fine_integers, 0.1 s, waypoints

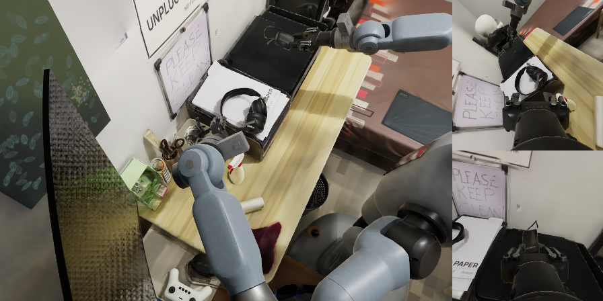R 695 -217 276, 83 31 -46, 43 -89 17, 32. L 505 249 361, 41 -62 -66, -80 10 -59, 65. Camera 145 566 1141, 35 -30 -89, -65 -76 -1
69484,-21681,27614,-25119,-7043,-15851,3189,50451,24910,36067,16478,-23118,12773,6503

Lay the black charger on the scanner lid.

72735,-27107,26614,-26544,-5274,-14206,1762,48066,28274,33067,17309,-19597,12580,6792
